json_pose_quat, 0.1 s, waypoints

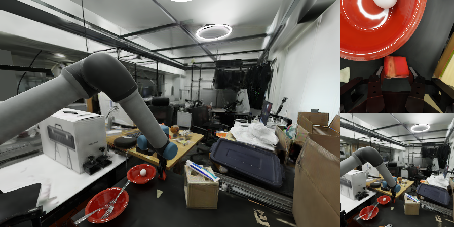R 679 177 36, 1 0 -100, 84 55 1, 41. Camera 237 -381 556, 65 73 -19, 75 -66 2
{"arm": {"position": [0.679, 0.177, 0.036], "rotation": [0.002, 0.476, 0.879, 0.002], "gripper": 0.041}}

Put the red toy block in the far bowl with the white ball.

{"arm": {"position": [0.676, 0.177, 0.035], "rotation": [0.000, 0.477, 0.879, 0.000], "gripper": 0.001}}
